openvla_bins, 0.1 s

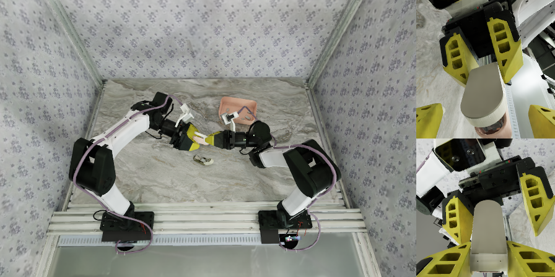R -1 4 823, -100 0 -10, -10 -9 99, 27. L -40 8 828, 90 41 14, -5 41 -91, 75. Camera 948, 0 -50 -86

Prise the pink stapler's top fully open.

129 127 128 129 128 129 43 129 127 127 123 127 123 208
